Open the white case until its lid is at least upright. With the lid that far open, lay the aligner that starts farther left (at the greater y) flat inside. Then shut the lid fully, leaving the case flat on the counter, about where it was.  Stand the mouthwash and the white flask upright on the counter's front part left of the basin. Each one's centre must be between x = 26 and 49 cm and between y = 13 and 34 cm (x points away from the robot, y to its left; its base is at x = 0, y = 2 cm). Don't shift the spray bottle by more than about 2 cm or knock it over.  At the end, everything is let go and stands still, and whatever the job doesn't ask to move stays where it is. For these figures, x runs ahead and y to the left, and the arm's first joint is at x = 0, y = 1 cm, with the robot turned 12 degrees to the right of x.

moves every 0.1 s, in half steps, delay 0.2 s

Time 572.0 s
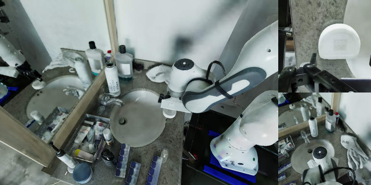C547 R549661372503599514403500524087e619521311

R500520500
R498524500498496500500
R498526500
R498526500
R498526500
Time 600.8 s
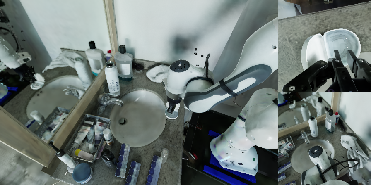C547 R551656369510599511450514415028e626521314

R508430497461594512524
R511446515452606501517
R512466539444612493523
R509482555441612488514
R504508561439610486524
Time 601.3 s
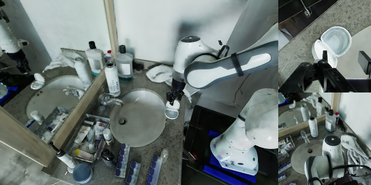C547 R554643372502599488410496456063e633523312

R500526562439606486518
R493538548443580488515
R491544535446554493506
R484544523456528498500
R482544516462514502500
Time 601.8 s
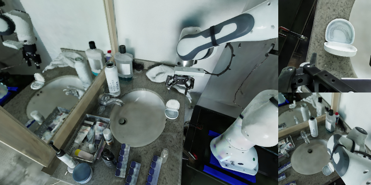C547 R558646383492591459401498516087e621521325

R479528506473506505500
R480512500481502506500
R480498494487500509500
R481488490489498509500
R481484488491498509500
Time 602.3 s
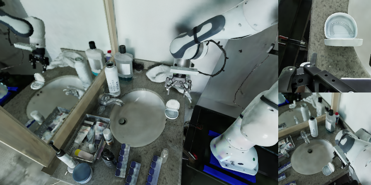C547 R558653387491585449403504523087e611522337

R483486486491500509500
R487490491493500507500
R493494493495500506500
R496498496
R496502498
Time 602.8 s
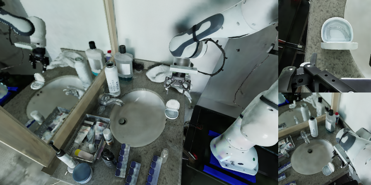C547 R556651386488583446403501523087e610522338

R498502498
hold
hold
hold
hold
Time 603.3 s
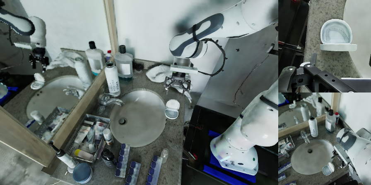C547 R556651385487583445403500523087e610523338

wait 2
R497516492498502500500
R494530483496502500500
R492544475492502501500
R493556469492502501500
R495554469
R499550474
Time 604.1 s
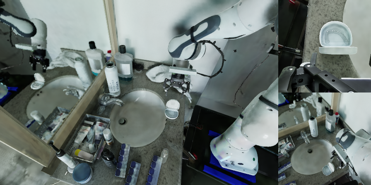C547 R555655382487580441403501524087e608523340

R498542478
R498538478
R498534478506502503500
R498534478506500503500
R500526484506500503500
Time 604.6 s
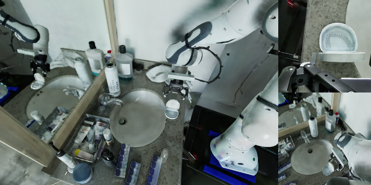C547 R554661379487578439403502524087e604525343

R501516492506500501500
R500510496506500501479
R500508496506500501479
R500508496506500501481
R500508498506500501486
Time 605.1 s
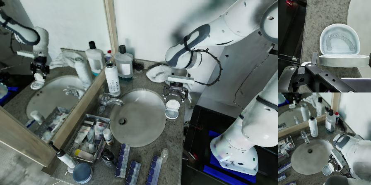C547 R554663377486578439403502524079e603525343

R500508498506500501486
R500508498506500501486
R500504496510500501490
R503498494512502499490
R505494492520502496490
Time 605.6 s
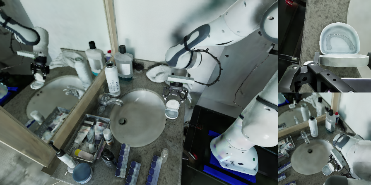C547 R553663377486579440403501524079e604525342

R507490491527502493490
R509490487533500489490
R510490485539500488490
R512490483541500488490
R512490483543502488490
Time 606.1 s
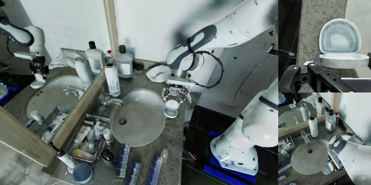C547 R552663377488587453403500524079e608523336

R514490483543502488490
R514492485544502486490
R515492485544502486490
R515492487543502488490
R515494489543502488490
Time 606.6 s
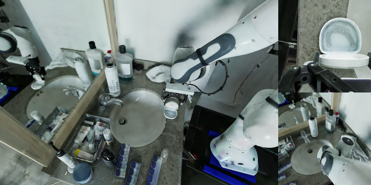C547 R552663376495597477403500524079e616521326

R515494491543502488490
R517494496541502490490
R518494500539502490490
R520492504531504493490
R519492508525504494490
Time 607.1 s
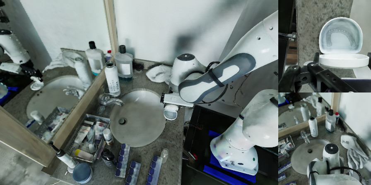C547 R551663373501600502403500523079e620520317

R517492512517504496490
R517492514512504497490
R515494515508502497490
R513494515506502497490
R513494513506502497514
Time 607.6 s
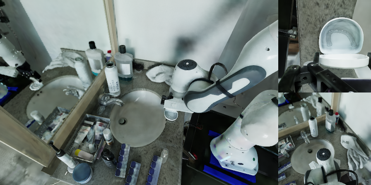C547 R552663372502599511403500523079e621521313

R511494509504502498508
R508496505502502498508
R506496503
R505492511
R506488519
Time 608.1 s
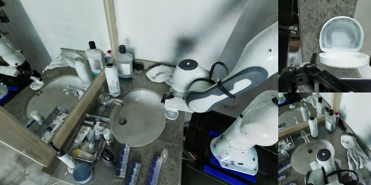C547 R553662374503599513403500524087e621521312

R509482527
R511478533
R510470537490498499500
R508462539482496502500
R502458536474496503460
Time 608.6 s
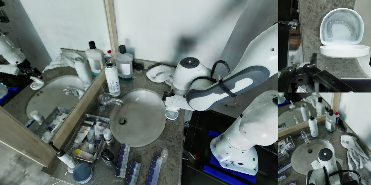C547 R555660377503599514403499526087e623521311

R497458528467496505460
R489470513473496505460
R484482500480496504460
R483494488486494503464
R483500484486494501474
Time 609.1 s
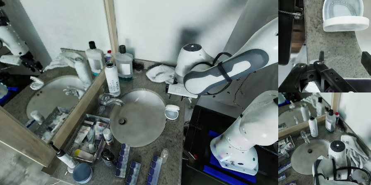C547 R558654385501600506404499526056e625521312

R483500484488496501483
R483500486488496501493
R485500490490498501500
R490502497492498501500
R494504499
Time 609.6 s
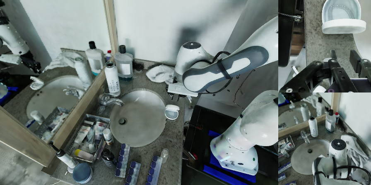C547 R556653383500600502403500525029e626521312

R498504502
hold
hold
hold
hold
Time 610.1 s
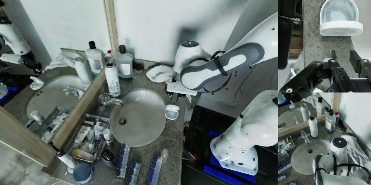C547 R555654383500600499403501524029e625521314

hold
R499492488506500499500
R498486478510500499500
R499480468514498497500
R502476460517500496500
R506490458514500497500
R510504459512502497500
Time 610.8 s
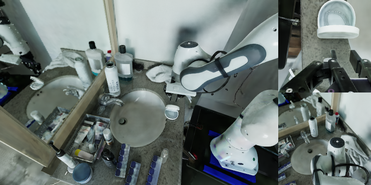C547 R553652380501600501402500522029e625521313

R514518461510502497500
R510524461508504499500
R505528464508504499500
R501532468510504501500
R501536474510504503500
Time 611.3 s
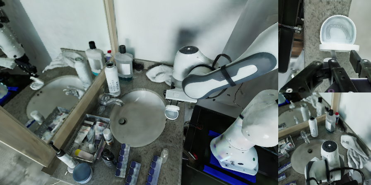C547 R553654372503600503402502522029e628522309

R498540478508502503500
R500544482508502503500
R497546486506504503500
R499544492506504503500
R499540494506504503500
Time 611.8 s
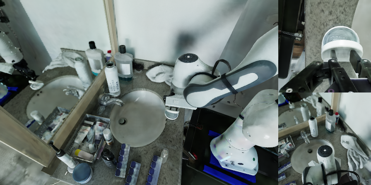C547 R553659368503600504402502521029e626521310

R500534498506502503500
R502530498506502503500
R504528500506502503500
R504526500508502503500
R506524501508502503500
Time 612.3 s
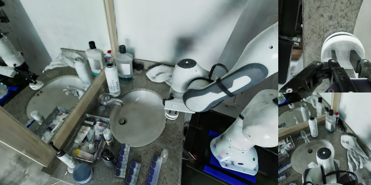C547 R552664367503600504402502522029e622521313

R506522503508502503500
R508518503508502503500
R510518503506502503500
R510502503506502501500
R508486503506502501500
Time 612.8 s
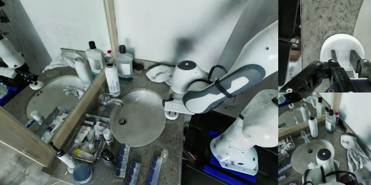C547 R552665367502600504402501522029e622521313

R508450505506502501500
R506414505506502501500
R504384504502502502539
R502368500495502506539
R504384498493502507540
R506408497493500507540
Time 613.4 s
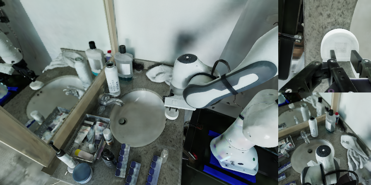C547 R551653367503600503403502523041e629522308

R508448497495500506537
R508476497498500502528
R506494497498500500519
R506500499500500500510
R504500498
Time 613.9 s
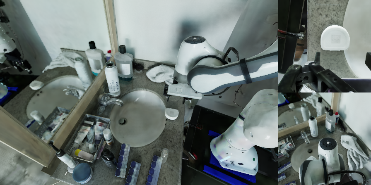C547 R552641367500600500403500523086e639525301

R504500500
R504500500
R504500500
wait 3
R504502498
R504502498
R504502498
hold
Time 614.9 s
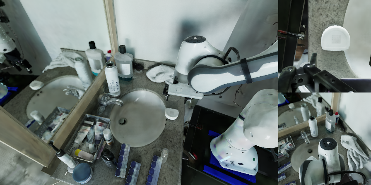C547 R552641367500600500403500523087e639526301

hold
hold
hold
hold
hold
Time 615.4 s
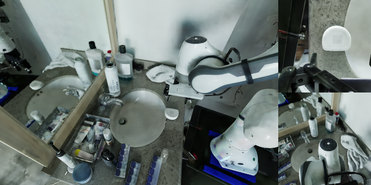C547 R552641367500600500403500523087e640526301

R488490515500496500500
R477480528500494500500
R450458559502486500500
R429438586502480498500
R408424614502476496500
R399418633503472492500
R393418644503470490500
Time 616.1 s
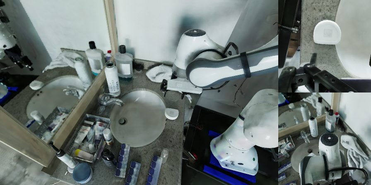C547 R545632374496600502401496514087e636524305

R391420650503470488500
R389422652503470488500
R387422652505468488500
R384424653505468490500
R384426653505468490500
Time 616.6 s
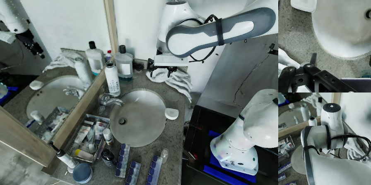C547 R527615396495600504400495494087e621521319

R382434655505468490500
R380442659505468490500
R376456663503464490500
R373466666501462490500
R375480665499462490492
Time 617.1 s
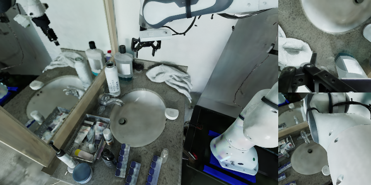C547 R507599419494600506404496473087e602525336

R376492661499464490492
R392500636499470494494
R404496617500476498500
R427484585502486502500
R454486556502494502500
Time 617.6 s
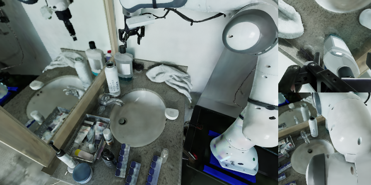C547 R491597440498600504412500452079e582537354

R475496534
R484506523
R490512517
R492516515
R492514515
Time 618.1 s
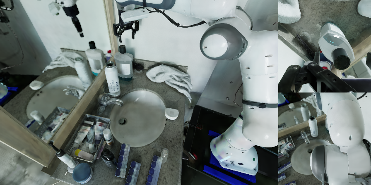C547 R486594445497600505414500450079e574547362

R495508512
R497502508
R500496502
R502494498
R504494498
